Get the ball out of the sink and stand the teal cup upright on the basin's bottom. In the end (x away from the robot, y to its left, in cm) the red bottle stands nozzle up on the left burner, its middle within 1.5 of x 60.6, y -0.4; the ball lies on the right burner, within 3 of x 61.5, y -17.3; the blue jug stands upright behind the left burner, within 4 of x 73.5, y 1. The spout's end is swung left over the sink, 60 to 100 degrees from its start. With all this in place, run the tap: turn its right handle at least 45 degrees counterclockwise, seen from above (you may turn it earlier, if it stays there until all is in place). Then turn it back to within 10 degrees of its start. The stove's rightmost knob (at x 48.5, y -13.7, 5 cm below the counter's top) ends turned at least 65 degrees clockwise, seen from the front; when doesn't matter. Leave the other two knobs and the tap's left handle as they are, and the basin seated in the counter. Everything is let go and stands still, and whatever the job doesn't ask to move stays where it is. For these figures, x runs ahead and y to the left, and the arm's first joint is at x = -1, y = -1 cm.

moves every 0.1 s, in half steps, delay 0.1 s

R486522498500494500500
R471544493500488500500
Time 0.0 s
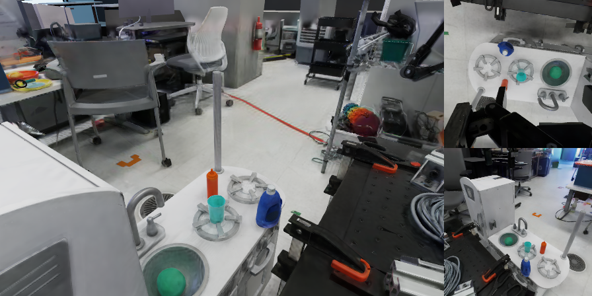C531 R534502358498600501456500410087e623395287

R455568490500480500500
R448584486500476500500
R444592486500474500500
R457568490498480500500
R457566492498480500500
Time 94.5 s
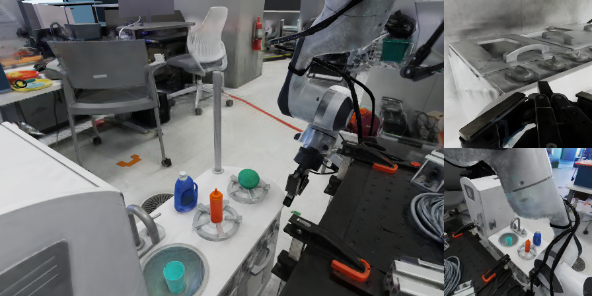C531 R546632393459582460453444432000e568478354

hold
hold
hold
hold
hold
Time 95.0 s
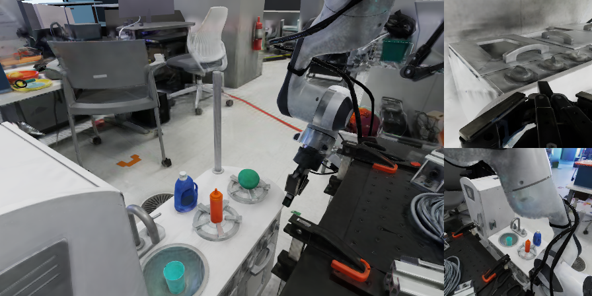C531 R546632393459582460452444433000e567478353

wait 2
R491512480
R479526460
R468546441
R463558436
R467556447
R474556465
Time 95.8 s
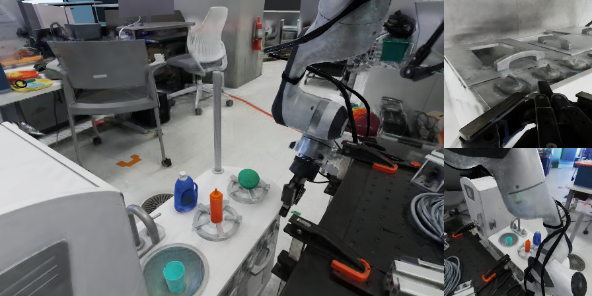C531 R542637385461582459452443433000e565481352

R479550484
R482544497503502505500
R483542505503502505500
R484540509505504505500
R484534511505504505500
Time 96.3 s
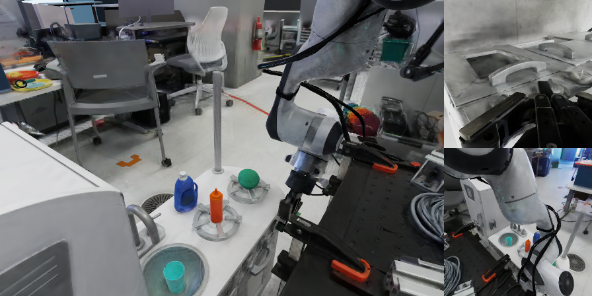C531 R540644380462583458452444432000e564486350

R487530514503504505500
R491526517503504507500e526526515
R492520521503504507500e527522517
R496516522501504504500
R498512522
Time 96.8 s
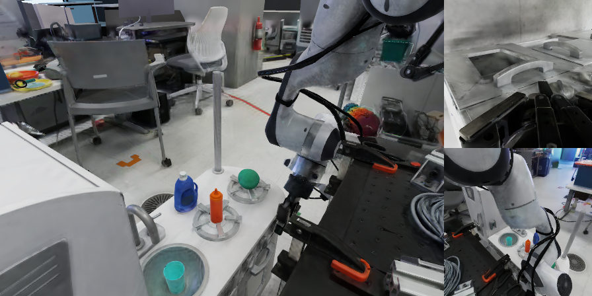C531 R540648381462583459452444432000e565490350

R498510520
R496510513
R494508509
R495508505
R495506503
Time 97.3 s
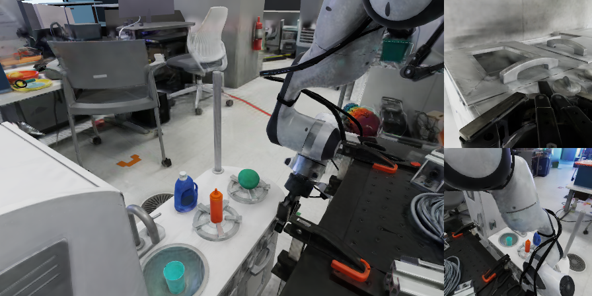C531 R540649384461583460452445432000e566491351

R495506503
R495506503
R495506503
R497504504
R497504504
R497502504
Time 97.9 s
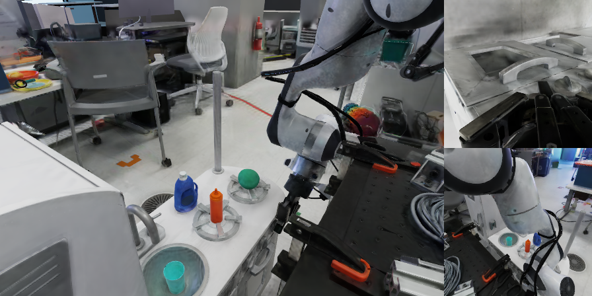C531 R540649384460582459452444433000e567492352

R497500504
hold
hold
hold
R503500505
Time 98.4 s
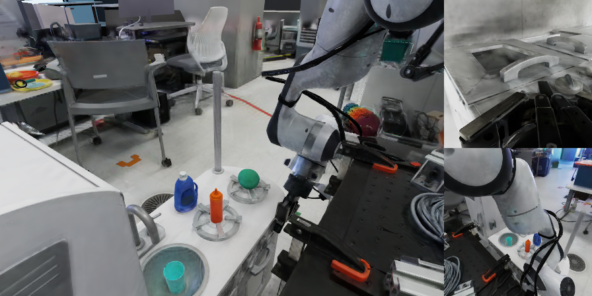C531 R539650384460582460452444432000e568492352

R506498509
R508498514
R511496516
R513496521
R513494521
R513494521e516498513
R513492521e518498513
